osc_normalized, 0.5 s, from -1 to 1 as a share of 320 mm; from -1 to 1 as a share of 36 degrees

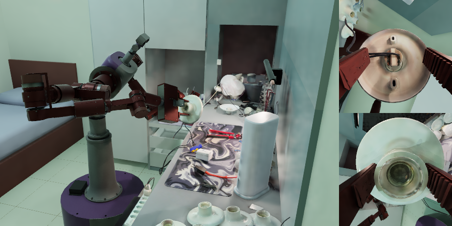R 565 -360 306, 64 66 -38, 7 -55 -83, 57. L 592 -294 282, 18 -96 19, 40 25 88, 72. Base. Camera 625 -1655 754, -10 93 -34, 99 10 0

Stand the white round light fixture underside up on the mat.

[0.001, -0.001, 0.000, 0.000, 0.000, 0.000, 0.65, -0.041, -0.037, 0.001, -0.026, 0.067, -0.010, 0.06, 0.000, 0.000, 0.000]
